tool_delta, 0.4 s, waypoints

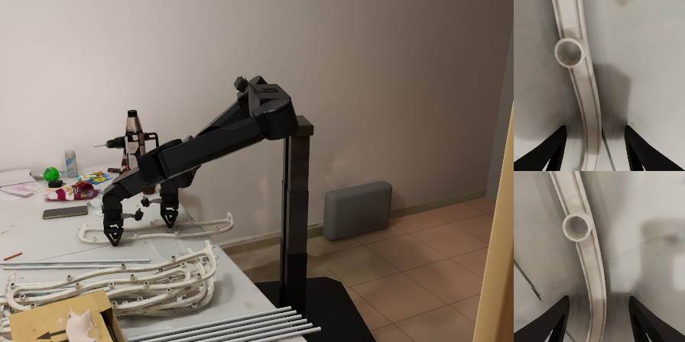R -335 893 1870, -1 100 1, -12 -1 99, 55. L -513 896 1726, 0 100 0, 23 0 -97, 55. Base. Camera 910, 0 34 94, 100 0 0

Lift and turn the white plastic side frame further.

R500500500500500500460 L500500500500500500460
